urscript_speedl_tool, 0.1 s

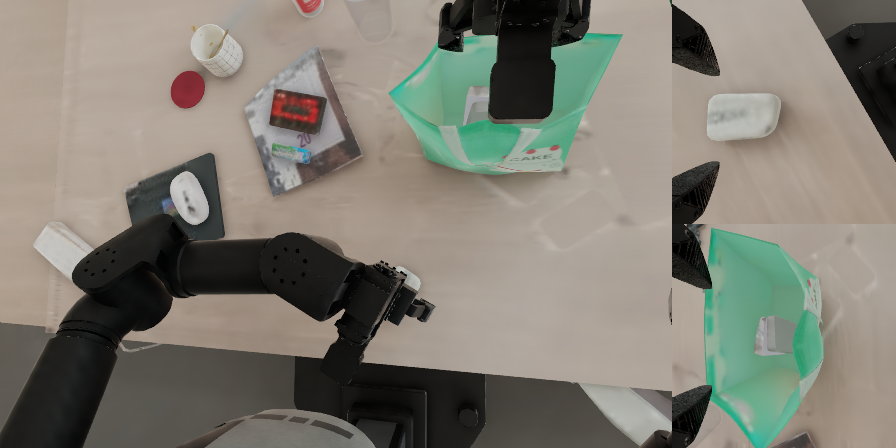R 64 548 263, 1 99 12, -100 0 8, 92. L -98 785 -48, 1 100 0, -86 1 50, 85. Camera 851, -26 96 9, 97 26 0

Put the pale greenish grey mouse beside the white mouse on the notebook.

speedl(in_tool([0.000, 0.000, 0.000, 0.00, 0.00, 0.00]), a=5) # right
rq_move(1) # right
speedl(in_tool([0.007, -0.020, 0.068, 0.06, 0.01, -0.01]), a=5) # left
rq_move(34) # left
